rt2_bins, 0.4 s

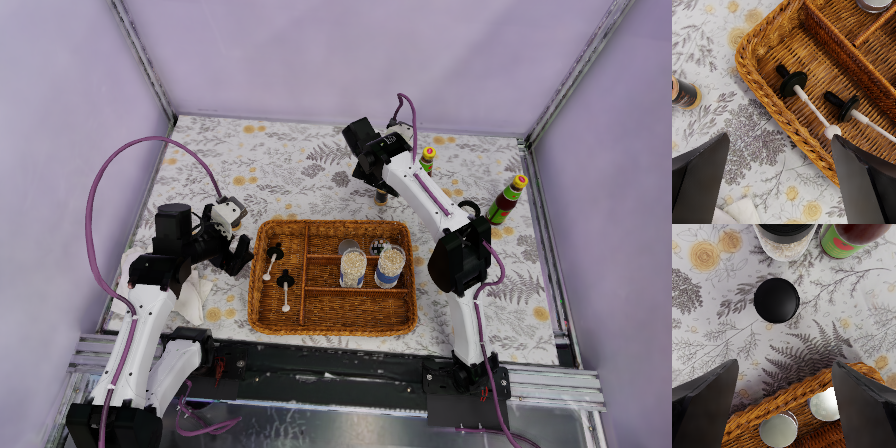R 438 -91 159, 55 -28 -79, -44 -90 1, 69. L 232 231 171, 63 -52 -58, -63 -77 1, 75. Camera -156 2 990, 49 2 -87, 6 -100 2

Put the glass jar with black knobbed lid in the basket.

0 158 122 130 101 84 105 36 128 128 128 128 128 128 28
